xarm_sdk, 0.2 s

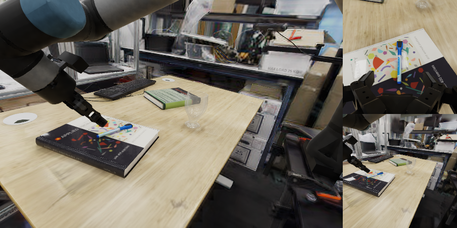R 623 239 99, -18 -61 -77, -96 28 1, 85. Camera 254 549 337, 37 -83 -42, -88 -45 11
arm.set_servo_cartesian([622.6, 238.6, 98.6, 179.5, -39.6, -105.9])
arm.set_gripper_position(850)

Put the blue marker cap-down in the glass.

arm.set_servo_cartesian([621.2, 241.6, 93.4, 179.6, -40.2, -106.1])
